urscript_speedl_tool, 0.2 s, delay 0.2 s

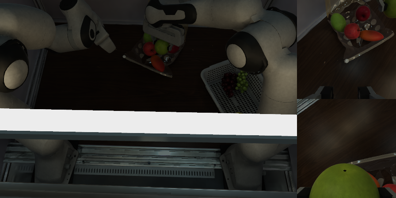R 83 959 757, -1 94 -34, -79 20 58, 65. L -168 914 748, 31 93 21, 57 0 -82, 27. Camera 1150, 2 89 45, 100 -2 0

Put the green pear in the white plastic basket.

speedl(in_tool([-0.095, -0.254, 0.037, 0.06, 0.10, 0.30]), a=5) # right
rq_move(57) # right
speedl(in_tool([0.000, 0.000, 0.000, 0.00, 0.00, 0.00]), a=5) # left
rq_move(165) # left
